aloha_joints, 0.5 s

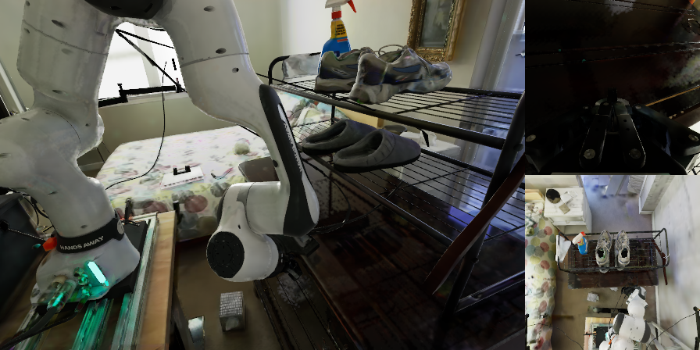R joints -13 33 -10 -140 104 131 44, 446 -55 -69, 49 54 -68, -38 84 39, 0. Camera 280 -556 444, 20 88 -44, 96 -26 -9
[-0.218, 0.574, -0.180, -2.435, 1.818, 2.279, 0.767, 0.00]

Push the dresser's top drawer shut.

[-0.209, 0.590, -0.179, -2.418, 1.820, 2.303, 0.792, 0.46]
